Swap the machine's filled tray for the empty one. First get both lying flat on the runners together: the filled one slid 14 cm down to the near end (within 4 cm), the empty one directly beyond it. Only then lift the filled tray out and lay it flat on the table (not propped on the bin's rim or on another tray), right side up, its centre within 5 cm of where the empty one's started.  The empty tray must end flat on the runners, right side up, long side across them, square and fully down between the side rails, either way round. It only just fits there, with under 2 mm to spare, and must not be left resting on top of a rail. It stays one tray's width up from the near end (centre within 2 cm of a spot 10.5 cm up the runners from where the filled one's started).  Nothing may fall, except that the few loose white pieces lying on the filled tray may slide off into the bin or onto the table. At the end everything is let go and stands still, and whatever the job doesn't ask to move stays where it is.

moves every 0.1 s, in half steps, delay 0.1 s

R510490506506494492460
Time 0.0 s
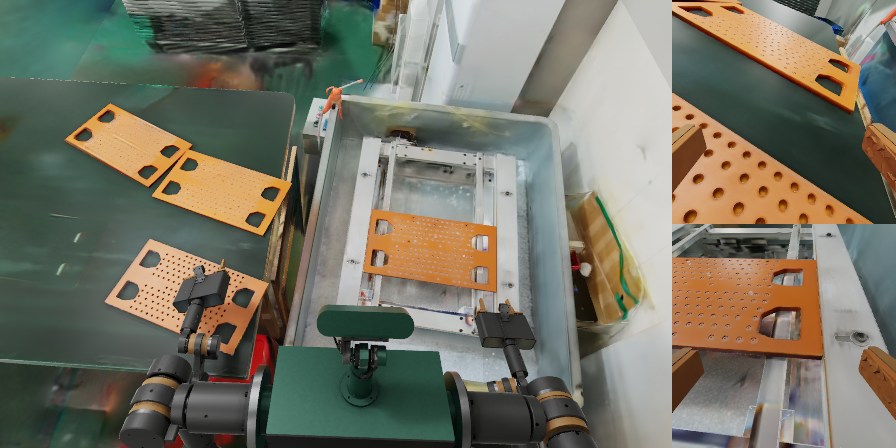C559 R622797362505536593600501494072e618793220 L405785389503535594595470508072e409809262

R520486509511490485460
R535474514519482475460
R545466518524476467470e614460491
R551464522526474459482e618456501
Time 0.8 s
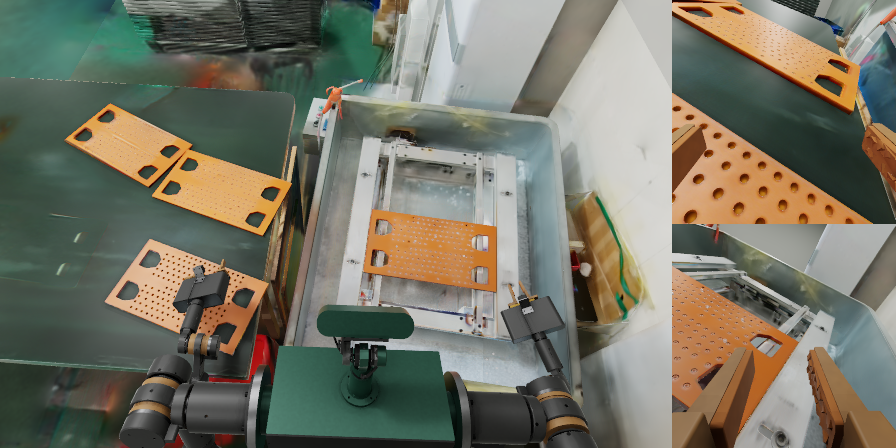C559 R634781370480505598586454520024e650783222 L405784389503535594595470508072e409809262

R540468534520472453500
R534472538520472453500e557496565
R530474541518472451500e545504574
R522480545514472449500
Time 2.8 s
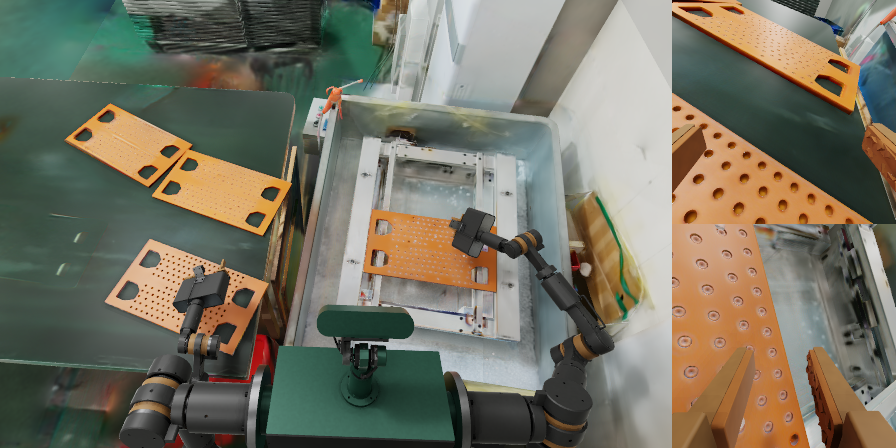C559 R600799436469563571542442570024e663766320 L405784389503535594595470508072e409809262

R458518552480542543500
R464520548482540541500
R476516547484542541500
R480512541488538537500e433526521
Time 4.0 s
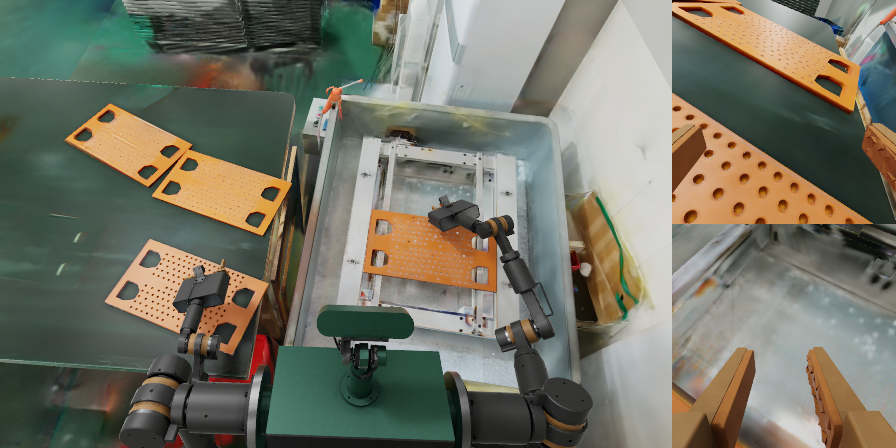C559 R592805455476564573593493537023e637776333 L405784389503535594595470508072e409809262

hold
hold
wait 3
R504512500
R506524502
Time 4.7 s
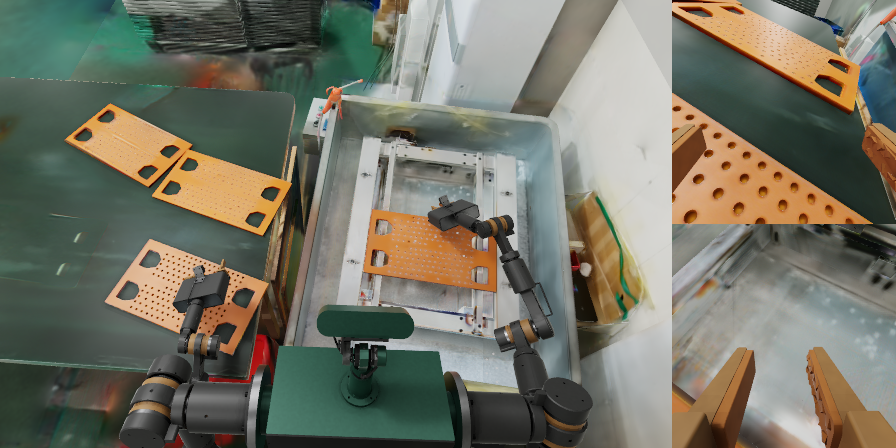C559 R592805455476564573593493537023e636776333 L405784389503535594595470508072e409809262

R508530502
R508530502
R504522492500490500500e493518486
R497518482500482498500e497518484
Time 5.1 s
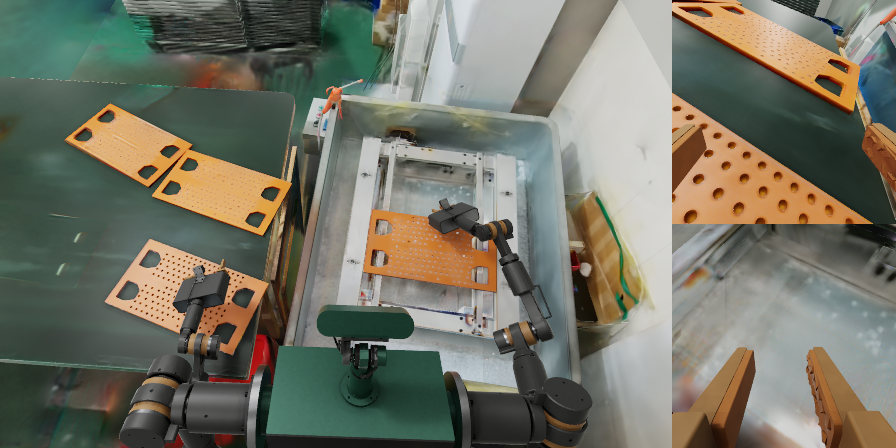C559 R593810455475564573592492539023e636778331 L405784389503535594595470508072e409809262

R493510478500480498500
R491504474500476498500
R491504470498476498500
R493506470498478498500
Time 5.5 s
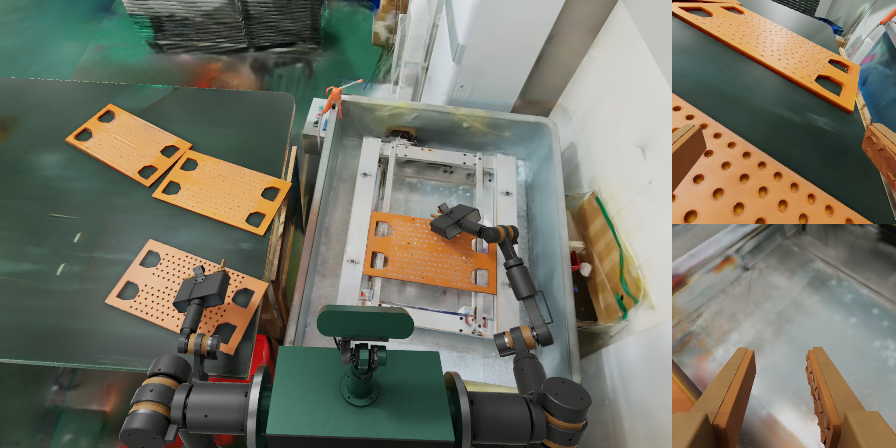C559 R591811451464564568584491553023e637780329 L405784389503535594595470508072e409809262

R493506470500478496500
R493504470498478498500
R493504472498480498500e496510494
R493506470500480496500e496510492
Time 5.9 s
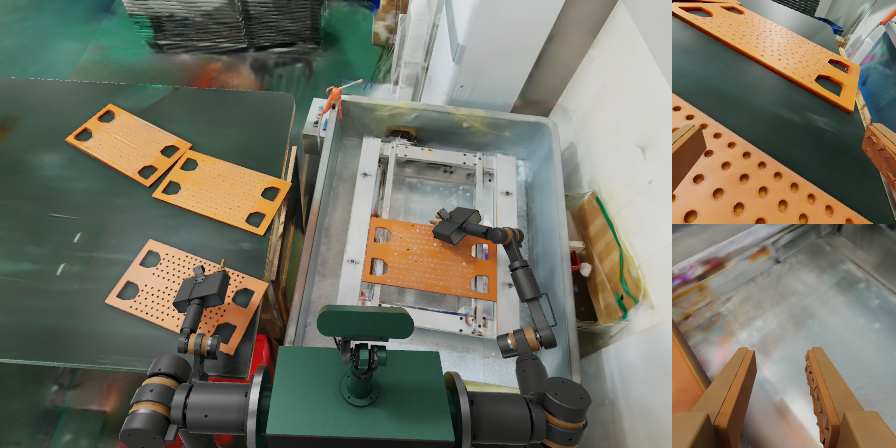C559 R589811445454565560574490567022e639781327 L405784389503535594595470508072e409809262

R489504468500480498500
R493506470498482498500
R493504470498482498500
R493504470500482498500
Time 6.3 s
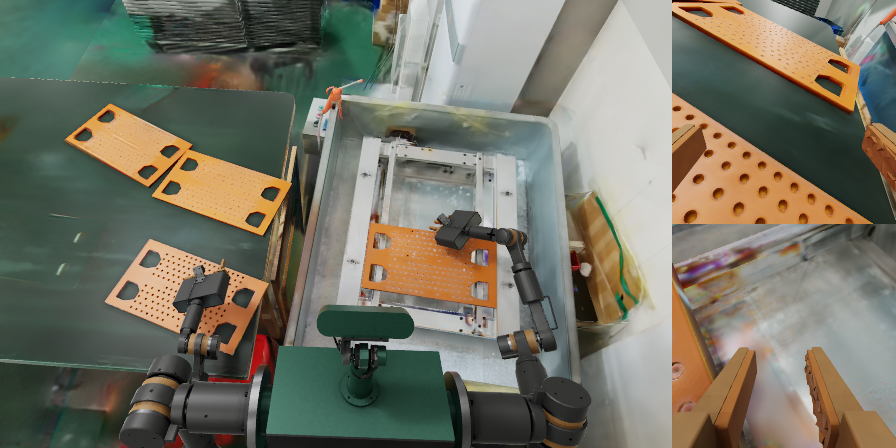C559 R587812438447566553563489577022e639782326 L405784389503535594595470508072e409809262

R493506470500482498500
R493504470498482498500
R493504470498482496500
R493504470500482496500
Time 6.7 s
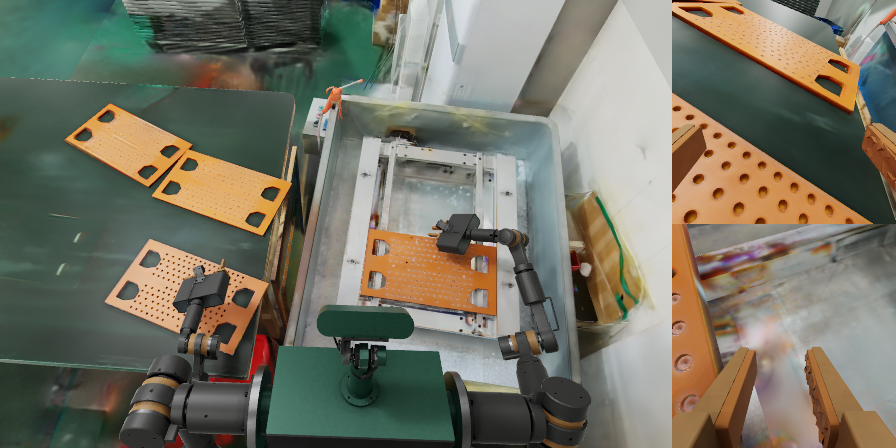C559 R585813432441567545551488585022e640782326 L405784389503535594595470508072e409809262

R491506468498482498500
R493504468498484498500
R493504470500484498500
R493506470500484498500e494506498
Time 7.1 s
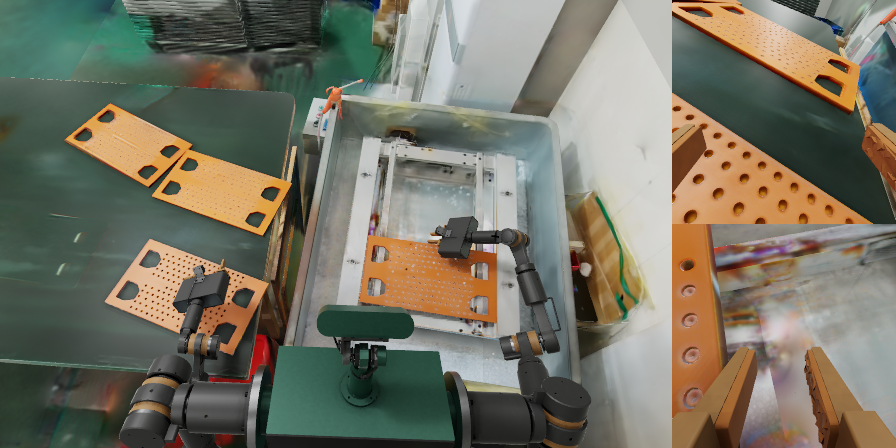C559 R584813426438569537540487591022e641782325 L405784389503535594595470508072e409809262

R493504470498484498500
R491502468498482498500
R493504470500484498500
R493504470500484498500
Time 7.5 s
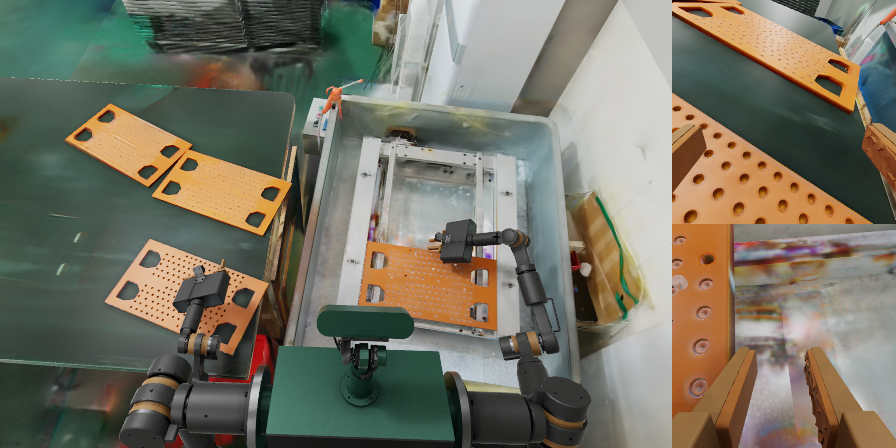C559 R582814420435570529528487595022e641782325 L405784389503535594595470508072e409809262

R493504472498484498500
R493502474498486498500
R497502486500494500500
R500502494
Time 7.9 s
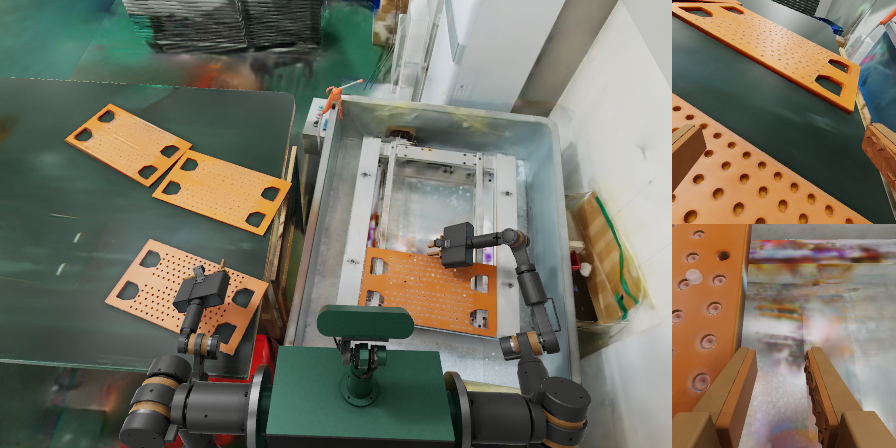C559 R581815414433571522518487598022e641782325 L405784389503535594595470508072e409809262

hold
hold
hold
R500478502 L492500502500500502460
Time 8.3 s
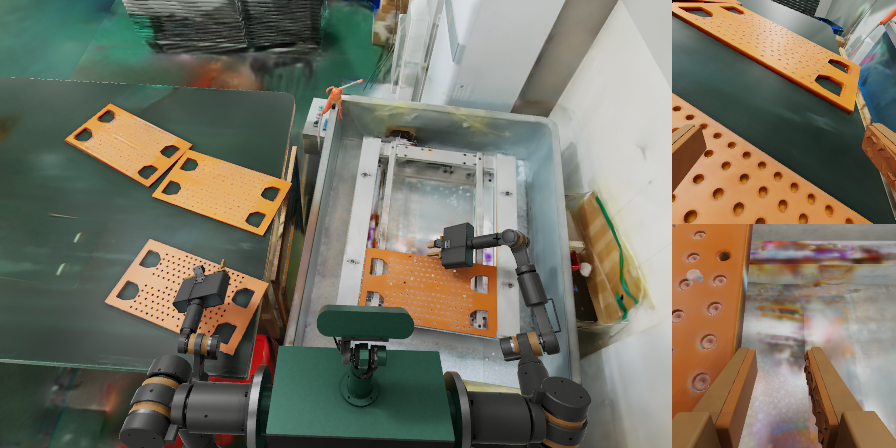C559 R581815414433571522518487598022e641782325 L405784389503535594595470508072e409809262

R500454504 L482502505500502504460
R480430497 L466504508502504506460
R461414488500504502500 L456506508502504510470
R426424467500508504500 L450508506501504512482
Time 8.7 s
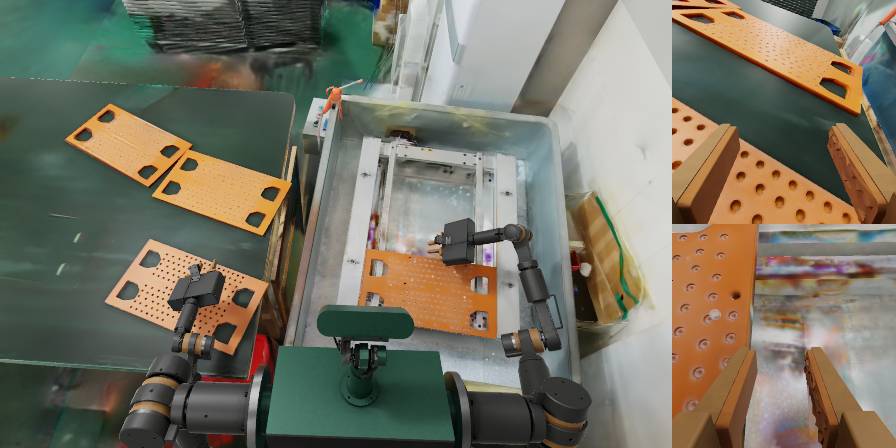C559 R578805413433571521518489598022e641780327 L401785390504533594596473505035e401808261

R400440451498512504500 L450508506500506510493
R391446443498510506500 L450508506500506510500
R391446443500510506500 L450508504499506512500
R387450447500510506500 L450506502498508510500e405460482
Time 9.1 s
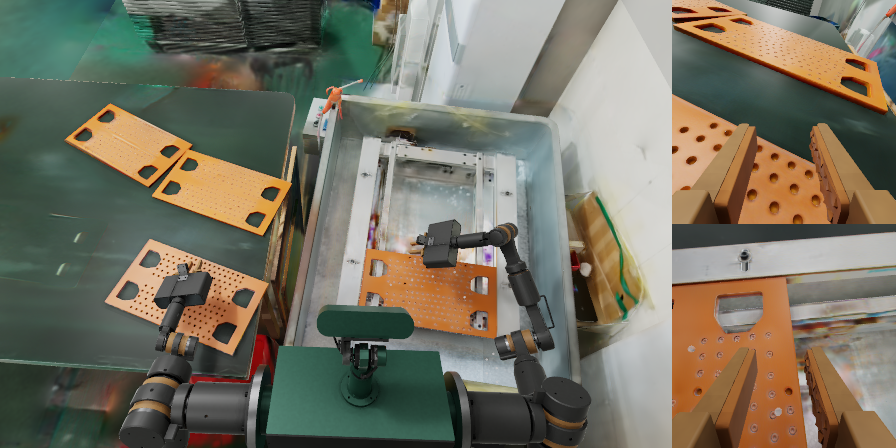C559 R558790403432569526527490596022e636782327 L391786392506533594598480501024e384804258

R382454449500508506500 L450506500498508510500e405452480
R378464456498506504500e413510518 L450508496497508512500
R374470462496506504500e399508519 L454508496496510510500
R366478466496504504500 L454508496494510510500
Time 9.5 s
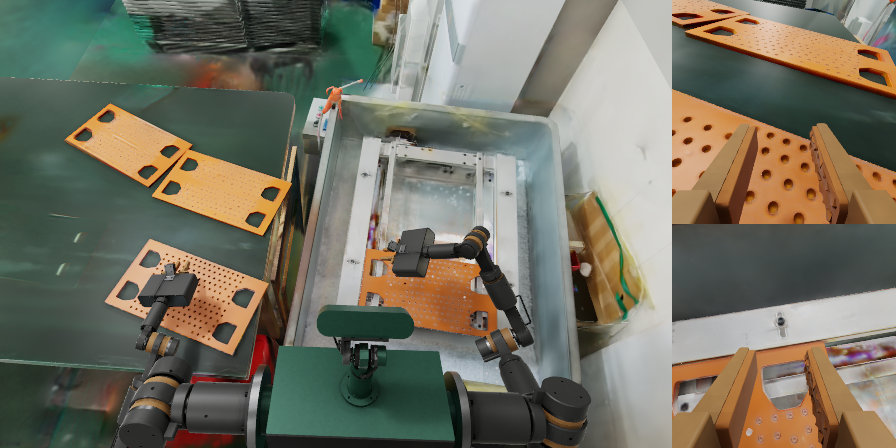C559 R533782394432567530534492594022e622784330 L381787392510535593599487495023e365794254

R364488470496502502500 L454508494492510510500
R366494470 L456508492494510510500
R368498466496502502500e385498491 L453508490494510510500
R374502458496504502500e385504477 L455510486490512508500
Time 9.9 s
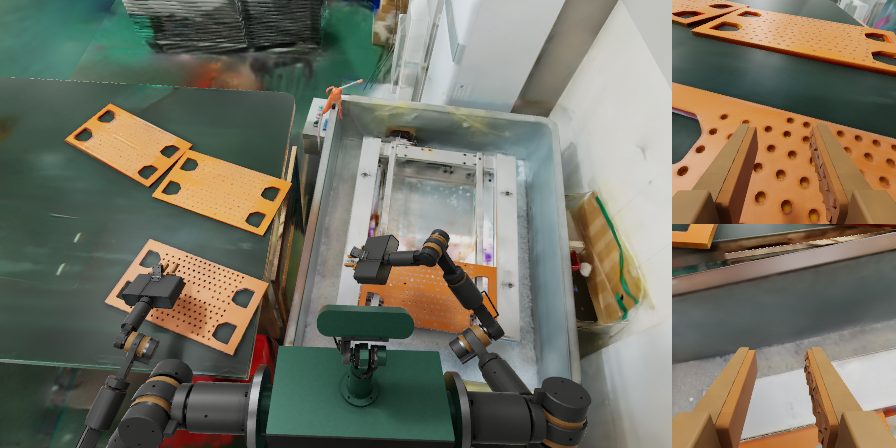C559 R505780388432567531536494593022e602783332 L372789391514539591599493488023e349779251

R371502446496504502500 L457508486490512508500
R377506438496504500500 L457510484490512510500
R381508433496504502500 L459510482488514509500
R383510429498504502500 L461512480488514509500
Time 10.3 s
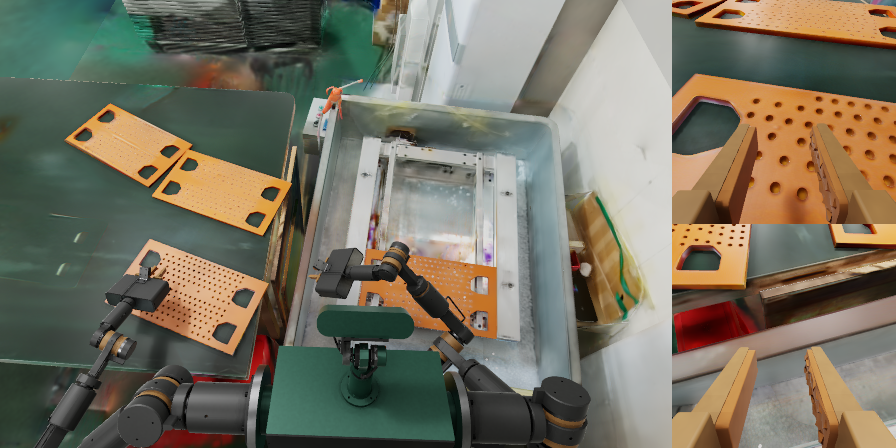C559 R479781377433567532540497592022e580782328 L363790388520546587598497479023e335759249

R384510425498506500500 L461512478488514509500
R386510425498506500500 L463512476486514509500
R384510425498504502500e431466481 L465514476484514509500
R386510425498504502500e435456487 L465514474482514507500
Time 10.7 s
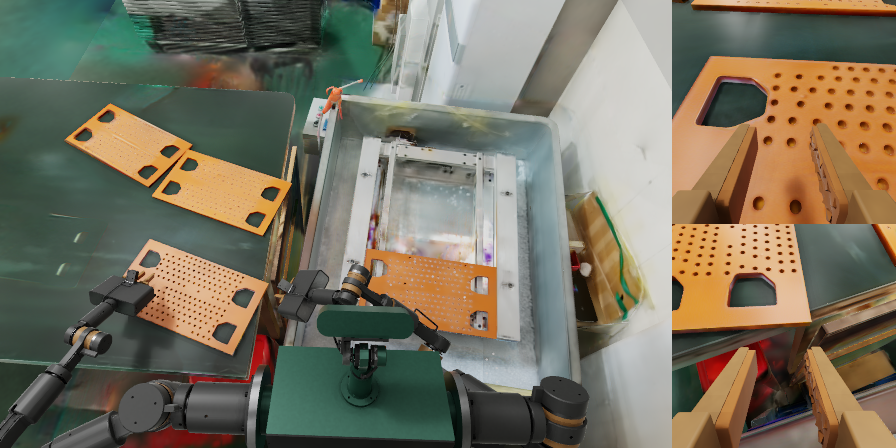C559 R455784362434567534544498590022e563778320 L354792383526554580595500469023e326735251

R389510429500506500500 L465510474484514507500
R389510427 L463502476488514507500
R389508427498504500500e423428478 L463500476486514505500
R409522442e437436477 L467500478486514505500
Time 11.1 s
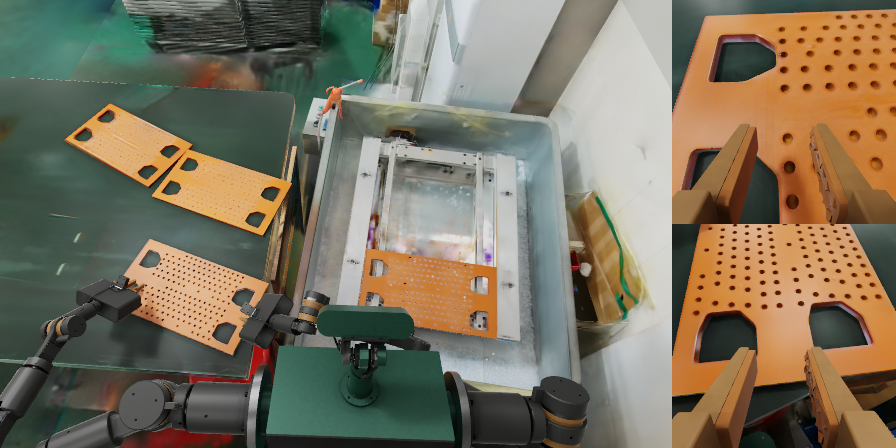C559 R431787347435567536548500588022e549769315 L347795377532565569591500458023e326732252

R457514472e472466491 L482498491494508502500e500510504
R494506494e496482510 L496496500e500506500
R475518485500504500500 L488500491496506502500
R471532483 L483504485492508504500
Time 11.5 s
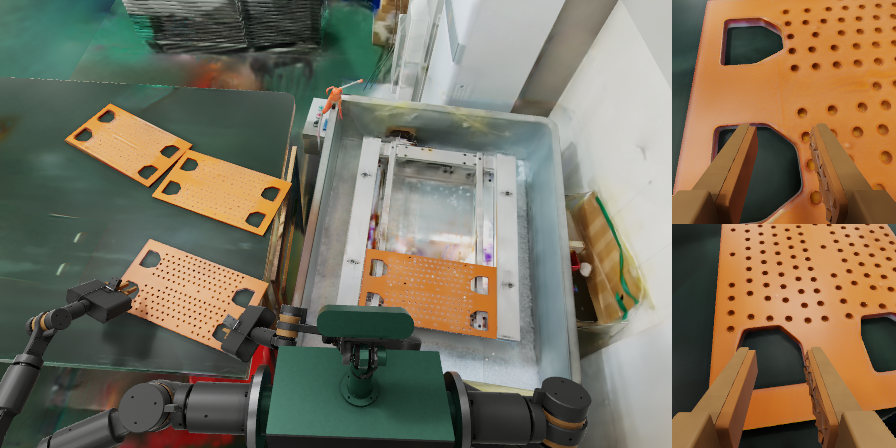C559 R421790341435567537549499587022e542761314 L343795374535569564588500453023e326734253

R487536489e494488502 L486500491494504502500
R498522498e503490512 L494500496
R502506506
hold
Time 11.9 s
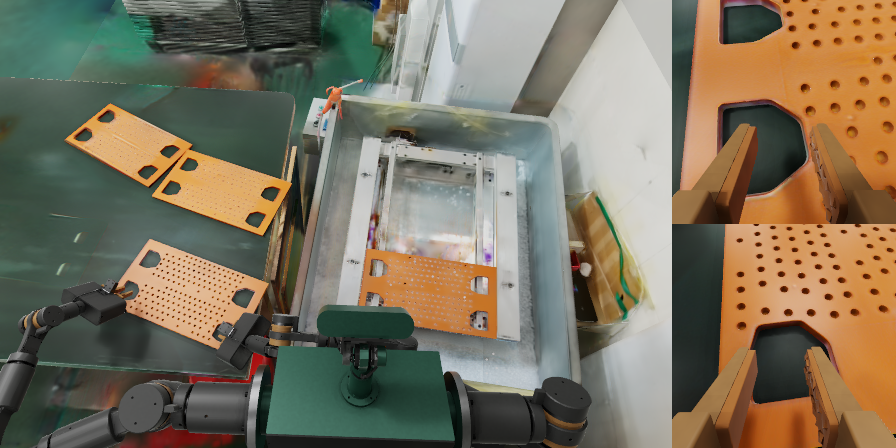C559 R418795338435567537549500587022e540759312 L341795372535572560587499450023e326734253

hold
R493520512502496506500
R487540523507494514500
R497550518504498508500
R502544506e508502508
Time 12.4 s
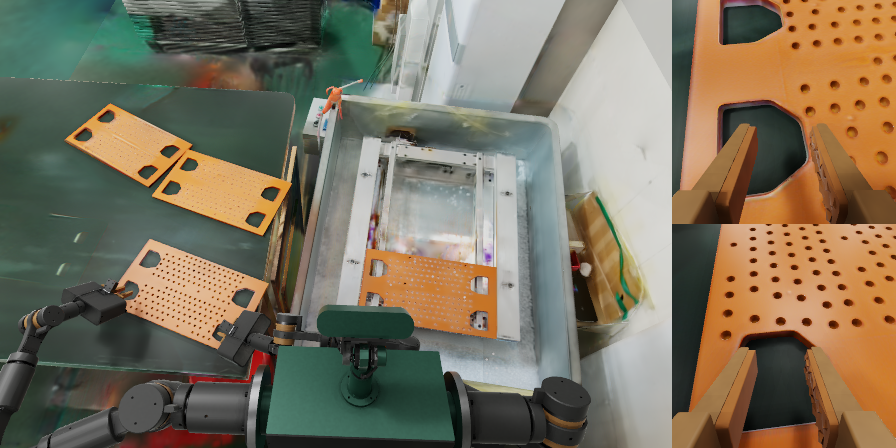C559 R417800342431562537547500588022e542762313 L341795372535572560587499450023e326734253

R504526504e505492514
R504512510
R507504516
R509500524
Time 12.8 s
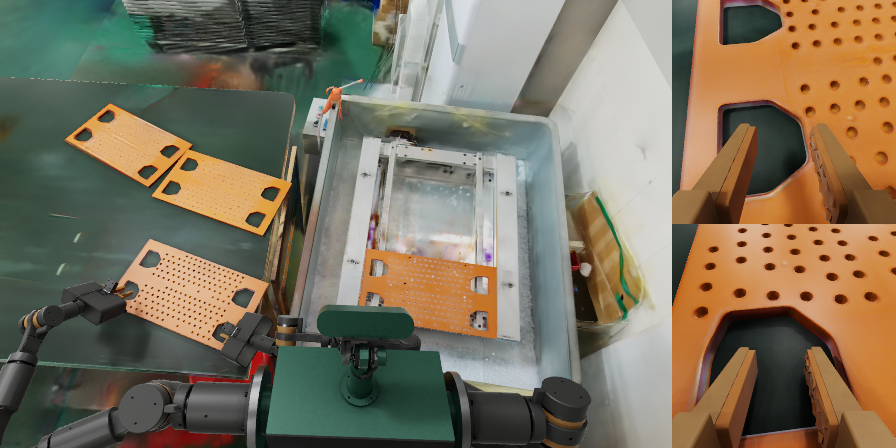C559 R417805343430562537547500588022e544762314 L341795372535572560587499450023e326734253

R515500527500498498500
R517502529498496494500
R517502529496496492500
R517500529498496494500
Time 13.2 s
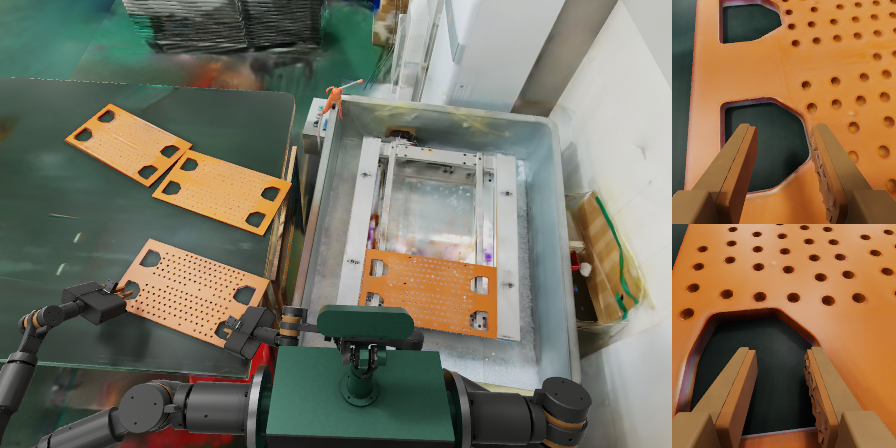C559 R419804347431564534544501590022e546762318 L341795372535572560587499450023e326734253

R517502527498496496500
R513502523498496496500
R504498498e495510486
R495494474e489514474
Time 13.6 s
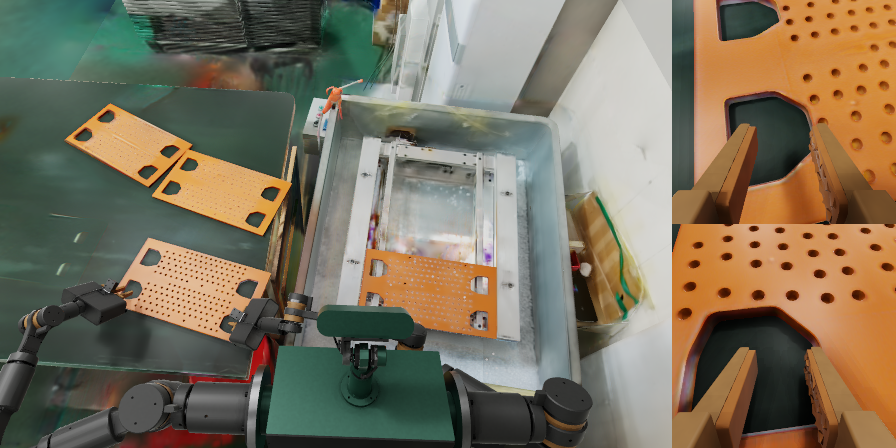C559 R422804352432566531542500591022e547761320 L341795372535572560587499450023e326734253

R493496476
R496498492
hold
hold
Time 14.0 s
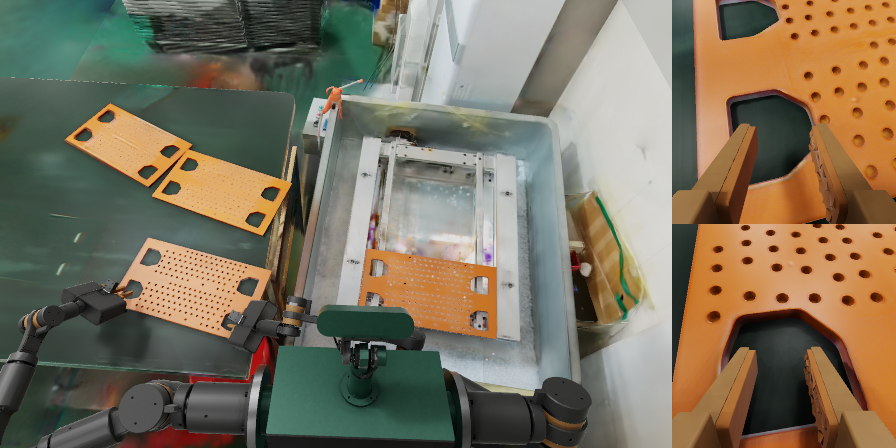C559 R421803349432567531542500591022e546762318 L341795372535572560587499450023e325734254

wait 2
R502502502 L503516518500490500500
R502502502 L506534534500480500500
R502504502 L507542518498488500500
R502502502 L504540502
R502504502 L500526500
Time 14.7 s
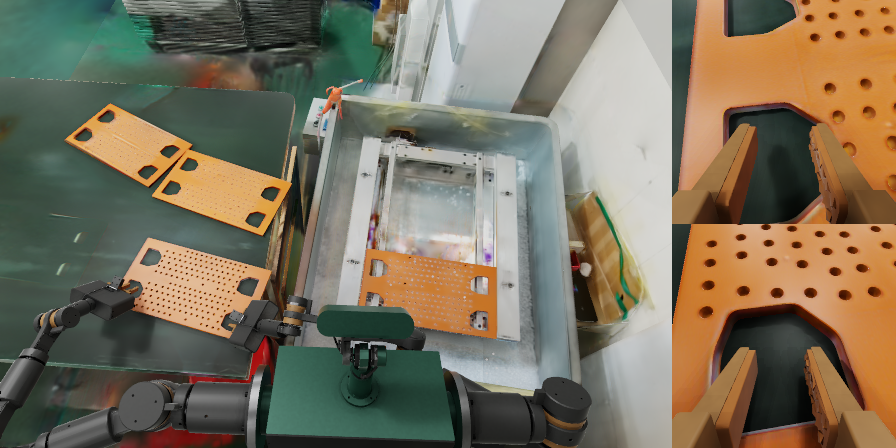C559 R422804350433567532542500591022e546763318 L342801377530571563591500458023e324732256

R500508502 L500514498
R500504500500500500540 L500504500500500500540
R500500498500498500540 L500502500500500500540
R500500500500498500540 L500500500500500500540
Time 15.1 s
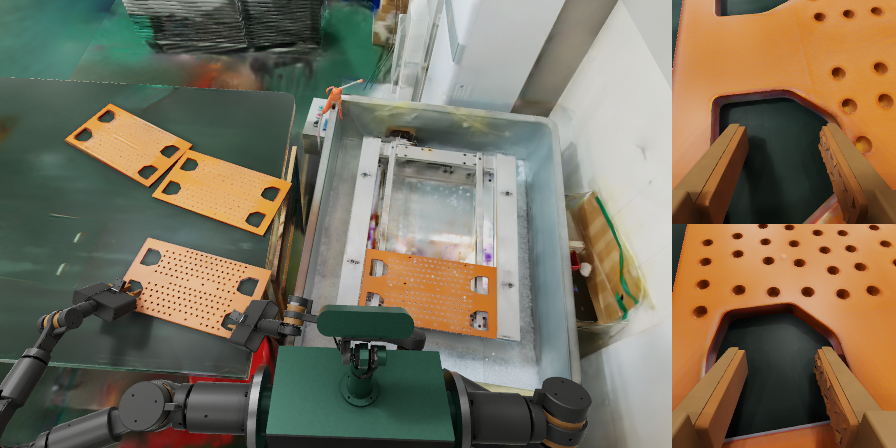C559 R422805350432566532542500591036e546763318 L341803377529572563591500458036e324732257

R500500502502500500531 L500500500500500500532
R500500500500500498530 L500500500500500500532
R500502498500500498530 L500500500500500500532
R500492500502500500530 L500492500500500500532
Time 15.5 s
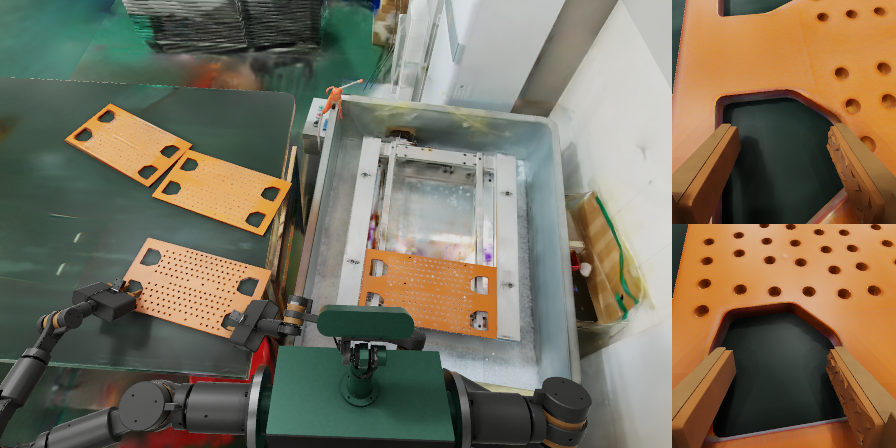C559 R422805350432567531542500591042e546763318 L341803377529571563591500458040e324732257

R500484500500500502530 L500484500500500500532
R500478502500500500530 L500480500500500500532
R500476500500500500530 L500474500502500500532
R498466500502500500530 L500466502502500500532
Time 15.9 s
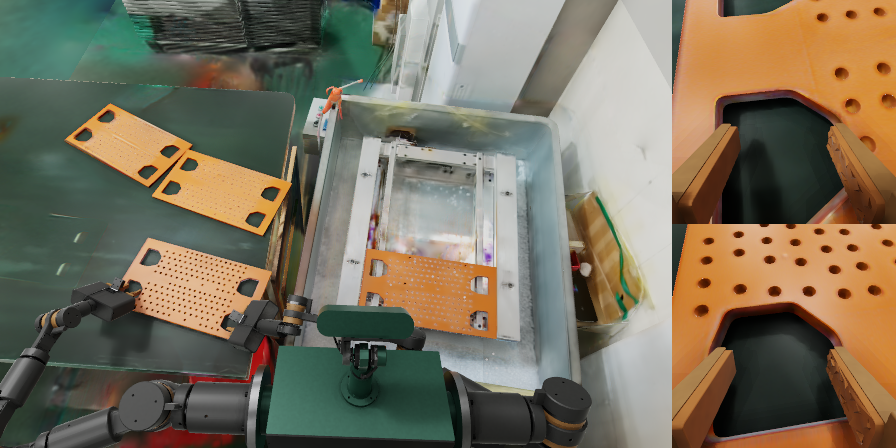C559 R422802349433567531542501591042e546762318 L341801376530572563591499458040e324732257

R500462502502500500530 L500462502500500500532
R498476502502498500530e496500496 L498476502500500500532e504512496
R498494502500498500530e498506492 L500494500500500500532e502512496
R500500498500498500530 L500496502502500500532
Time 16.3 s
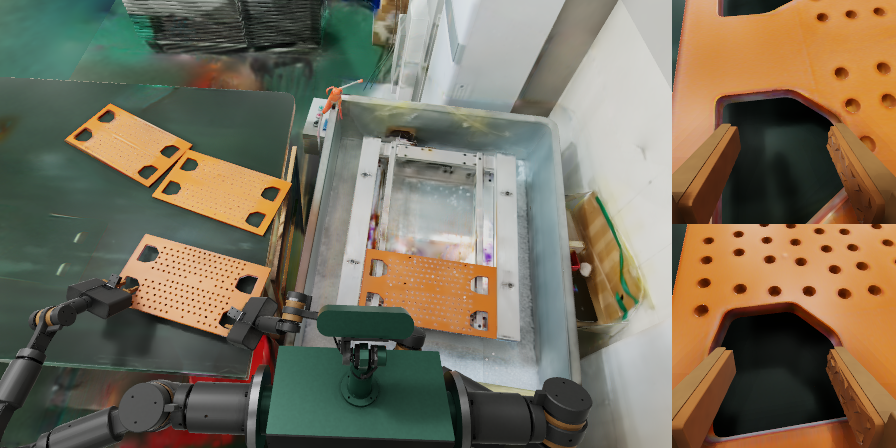C559 R422797349433567531542501591042e546761319 L341796376530572562591499458040e325733256

R500500502502500500530 L500498502502500500532
R500500502502500500530 L500498500500500500532
R500500500500500500530 L498498500500500500532
R500500500500500500530 L500500502500500500532
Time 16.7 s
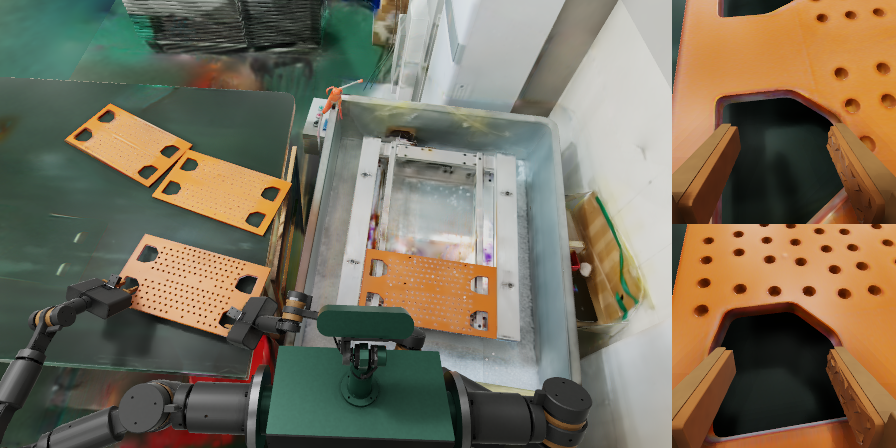C559 R422797349433567531542501591042e546761318 L341796377530572563591500458040e325733255

R500500500502500500530 L500500500500500500532
R512496507502500500530 L512496505500498500532
R527492515500498500530 L527492511500498500532
R547484524500498500530 L545484518502498498532
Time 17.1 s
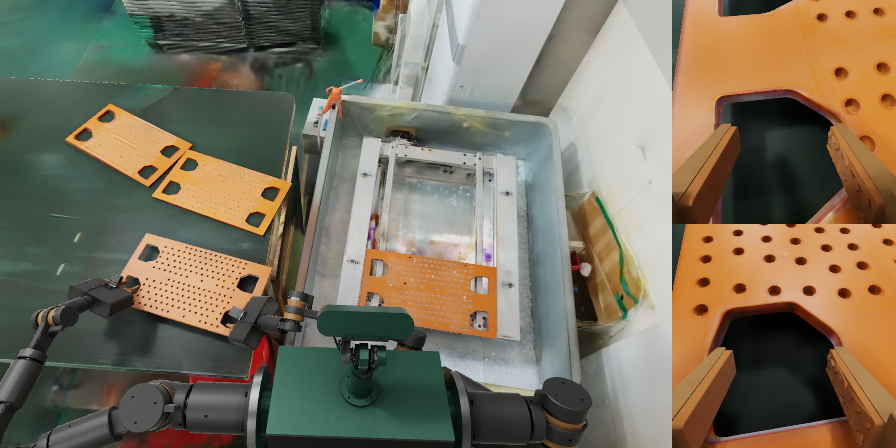C559 R424797350433567531542500591042e548762320 L343795377529572563591500458040e325733256

R564478533502498500530 L559480525502498498532
R580472544504498500530e561540527 L580474532500498500532
R596470552504498500530e567546521 L594470538502498500532
R605468555502498500530 L606468543502498500532
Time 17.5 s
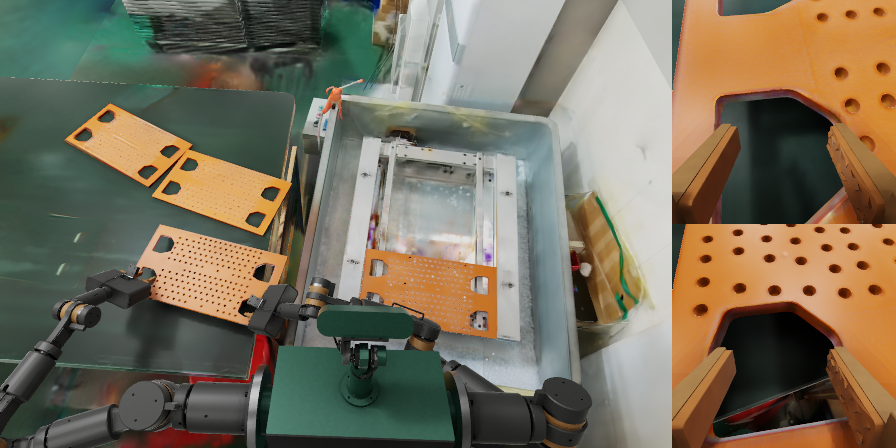C559 R439792358433567531540499592042e559768326 L358790383528571564592500460040e323730262

R609468559502498500530 L608470549502498500532
R609470563504498500530e571534517 L611472555504500498532
R609478565504500500530e562536503 L609478555502502498532
R607482561502500500530 L609482559502502500532
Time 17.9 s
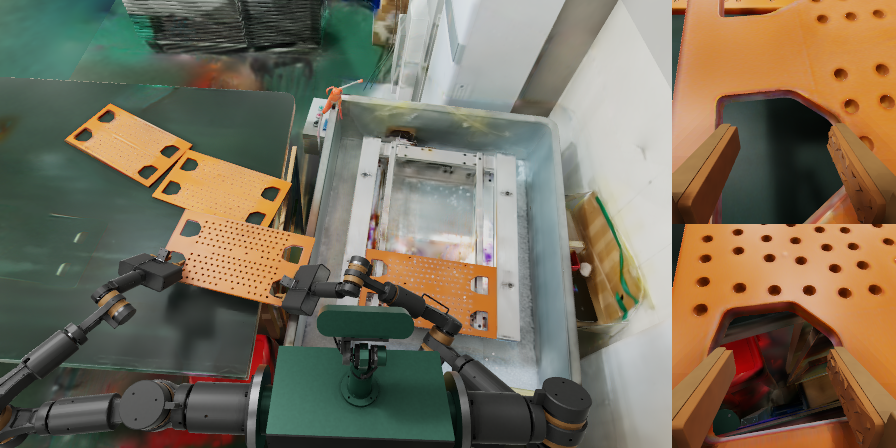C559 R462785370433567530539497592042e575775332 L380784394528570566592499462040e321728280

R611482567502500500530 L611482565504502500532
R613484567504500500530e560524501 L615486561504502500532
R613488561504500500530e550530490 L617488557502502500532
R615490553504500500530 L620490550502502502532e550466634
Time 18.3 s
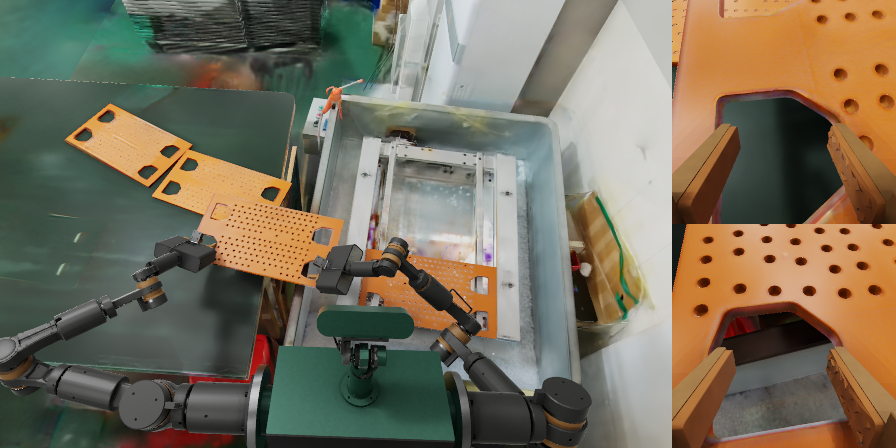C559 R485782383432567531538496592042e589779334 L404780407528568568593499462040e326724307

R620492548504500498530 L620490542504500502532e562464627
R624494542504500498530e564520491 L622490536506500500532
R626496538504500500530e559524483 L627496528504502500532
R625498528502498502530 L625500518502500502532
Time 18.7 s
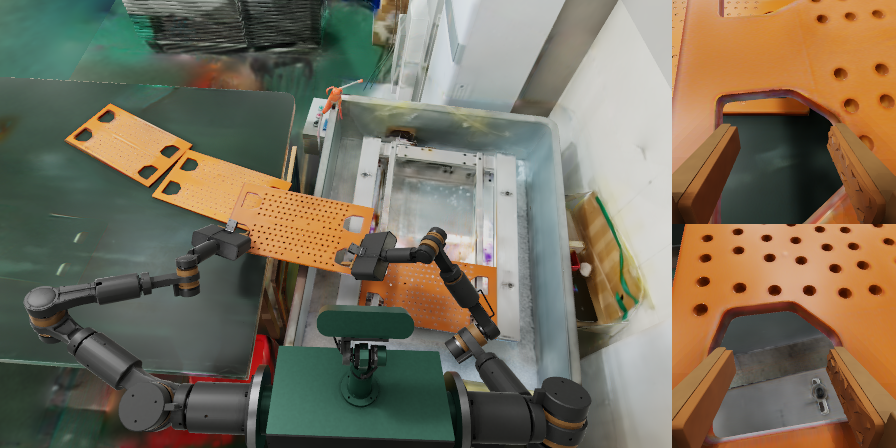C559 R511781392433567532537493593042e603783332 L429779415528566570593500463040e339720333

R625502524504498500530 L627500512502500500532
R629502524504498498530 L627502512504500500532
R629502522504498498530 L629502510504500500532e620480585
R631504524504498498530e565506479 L631504510502500500532e628476574
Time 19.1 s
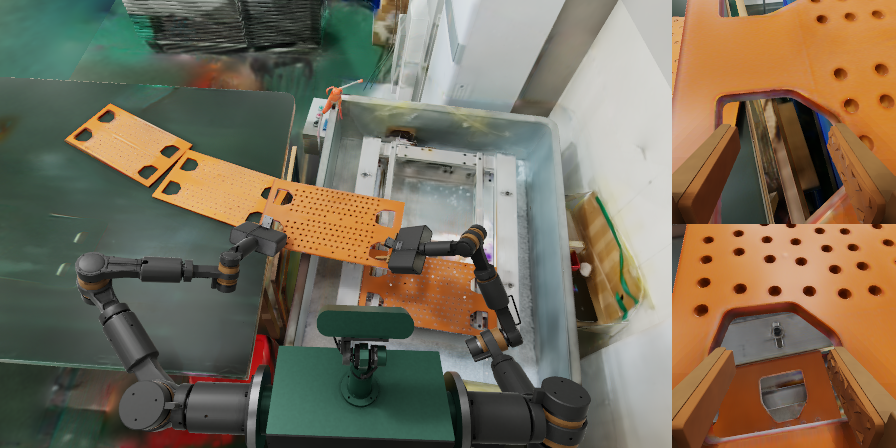C559 R537781397432566531535492593042e619786329 L455779418527565571594500465040e361718353

R631506522504498498530e561504477 L629502512504498502532
R629510522504498500530 L629508510504498502532
R629518522502498500530 L625516512502500500532
R627526524502500498530 L627524512502500500532
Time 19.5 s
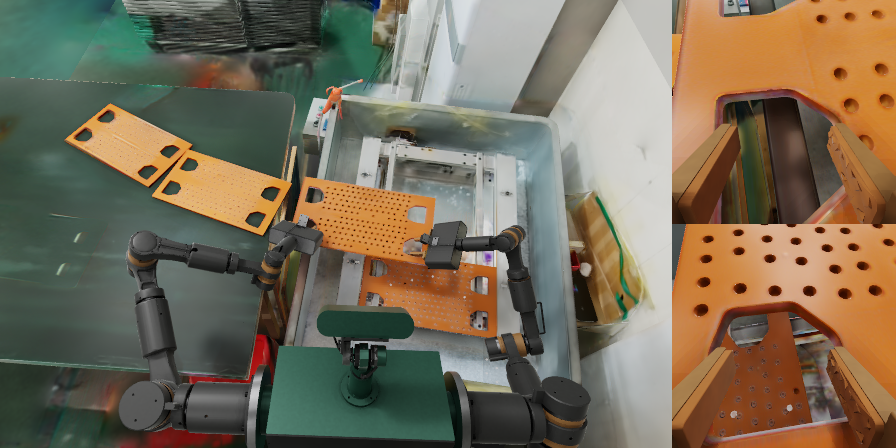C559 R564783401431566531533490594042e633786325 L482781421525564573594501467040e388716365

R625530524504500498530 L625528512502498502532
R621536522502498500530 L623534510502500502532
R619540521502498500530 L621540510502500500532
R623540522502500498530 L621542512502498500532
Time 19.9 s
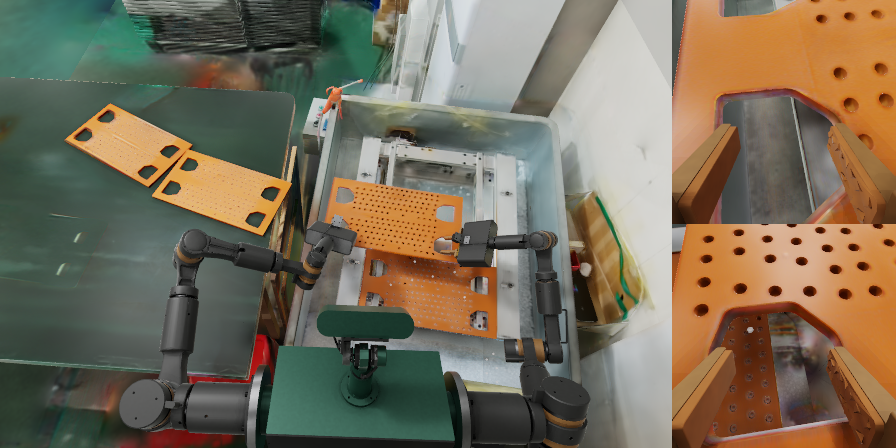C559 R590790406431565531532489594042e645784320 L507788424524563574595501468040e415720367

R619540521502498498530e553474488 L621542510502500500532
R617540523502498500530e550470492 L615542513502500500532
R613542521502500498530 L607542513502498500532
R587540522502500498530 L589542514502498500532
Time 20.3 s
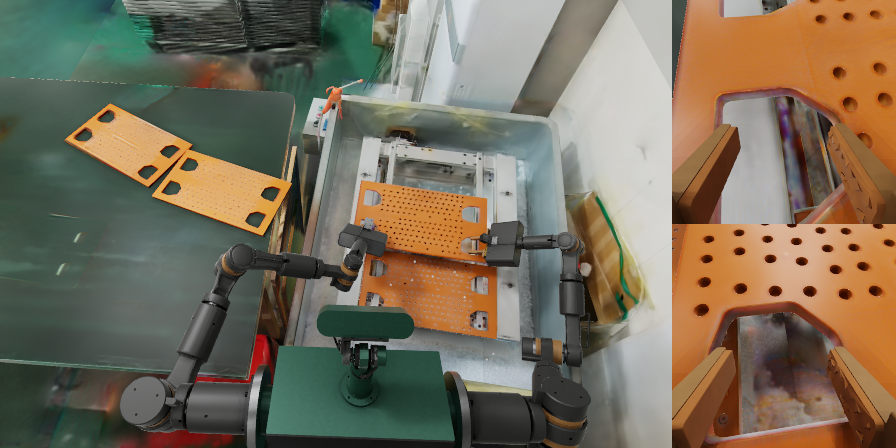C559 R615798411431565531531488594042e654780318 L532796428524562575595501469040e441728362

R565538521500500500530 L567540513500500502532
R543530516500500500530 L543532510500500502532
R527522513500500500530 L528522507500500500532
R512510507500500500530 L512512505500500500532
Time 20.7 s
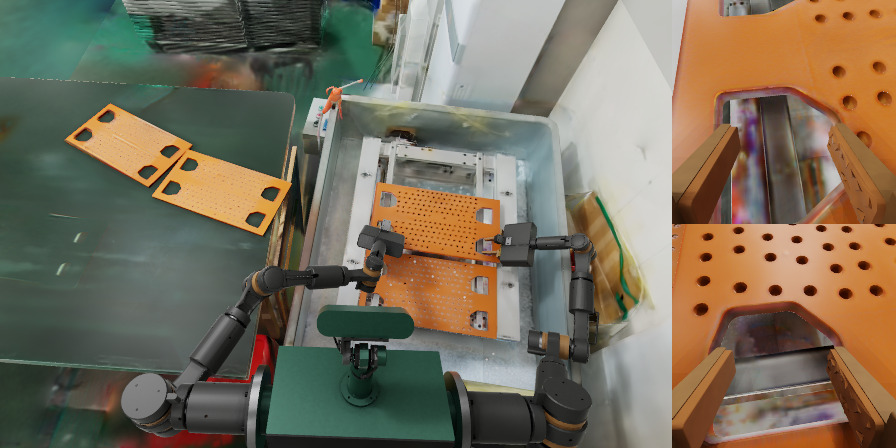C559 R627806414431566531530488595042e657776320 L544804431523562575595502469040e457736352

R504502502502500500530 L502502500502500500532
R500500500502500500530 L498500502500500500532
R500500500500500500530 L498500502500500500532
R502498502500500500530 L500498502500498500532
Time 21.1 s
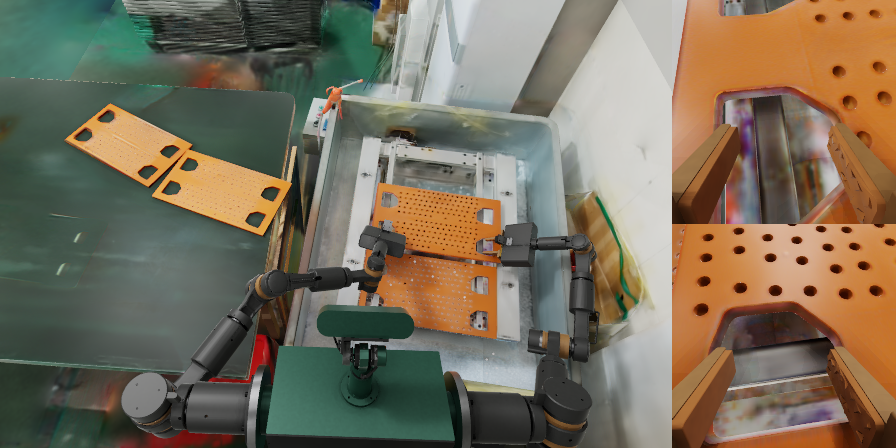C559 R628807415431566531530487595042e657776320 L545805431523561575595502469040e459738351

R502498502500500500530 L500498502500500500532
R500500502500500498530 L500500500500500500532
R500500502500500500530 L498500502500500500532
R500500500500500500530 L498498502500500500532
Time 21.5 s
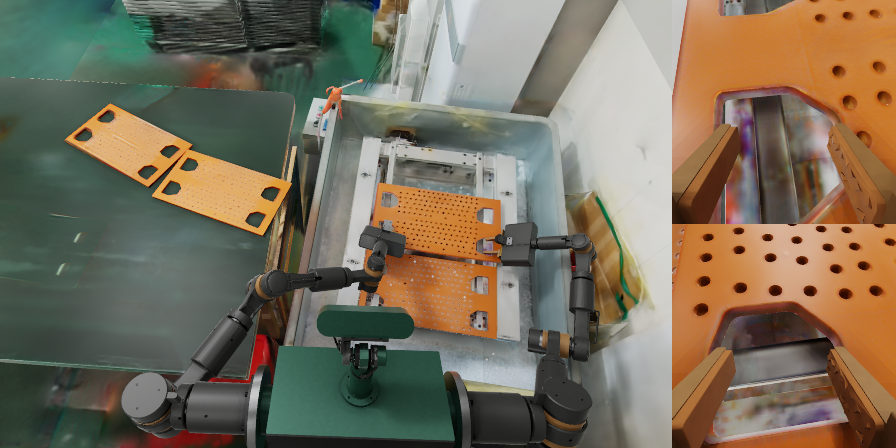C559 R628807415431566530530487595042e657776320 L545805431523562575595502469040e459738351

R500498500500500500530 L498500500500500500532
R502500500500500500530 L500498500502500500532
R502500500500500500530 L500498502500498500532
R500500500500500500530 L500500502500500500532
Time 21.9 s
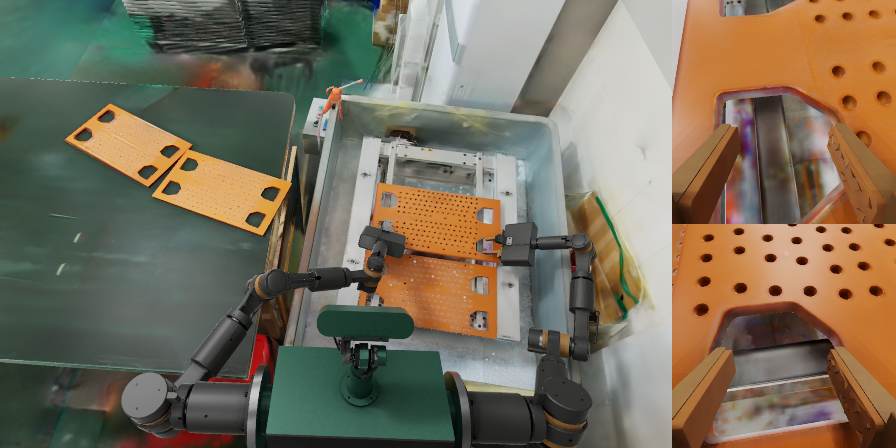C559 R628807415431566530530488595042e657776320 L545805431523561575595502469040e458738351

R500500500502500500530 L500500500500500500532
R500500502502500500530 L498500500500500500532
R500500502500500500530 L500498502500500500532
R500498500500500500530 L500500502500500500532
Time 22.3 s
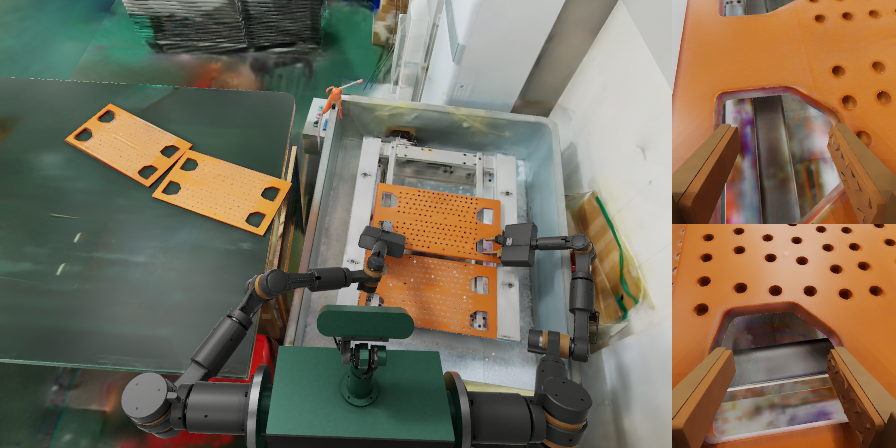C559 R628807415431565531530487595042e657776320 L545805431524561575595502469040e458738351

R502498500500500498530 L500500500500498500532
R502500500500500498530 L498500500500498500532
R500500500500500500530 L500500502500500500532
R500500500500500500530 L500500502500500500532
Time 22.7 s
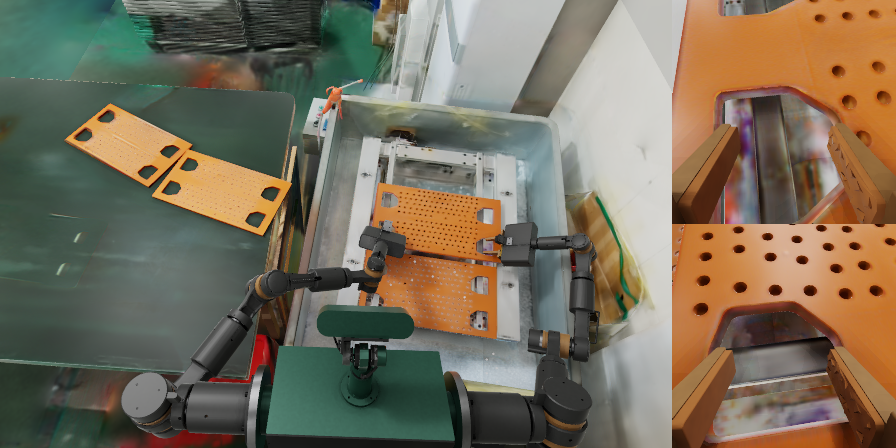C559 R629807415431566531530487595042e657776320 L545805431524561575595502469040e459738351

R500500500500500500530 L498500500500500500532
R500498500500500500530 L498500500500500500532
R500500504500500498530 L498506506500500498532
R500500506498500496530 L500512510500500496532
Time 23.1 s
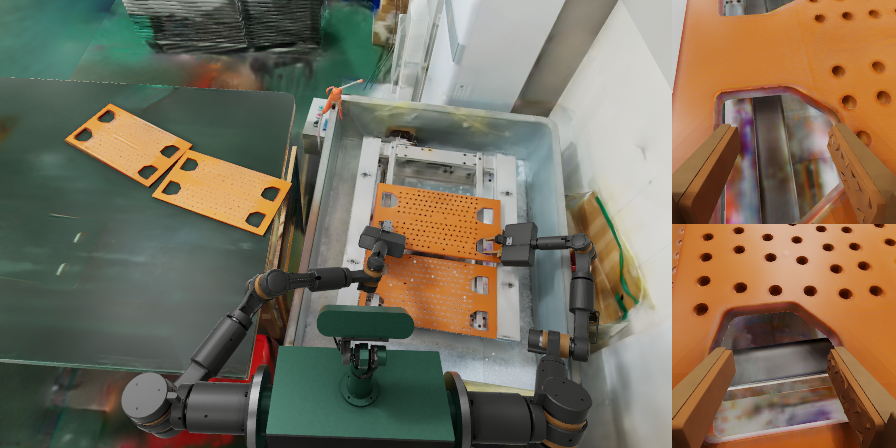C559 R628807415431566531530487595042e657776320 L545805431524561575595501469040e458738351

R498500506498500496530 L498516510498500496532
R498500506498502496530 L498516508498500496532
R498502506498502494530 L498516508498500496532
R498500504498500496530 L498514506498500496532
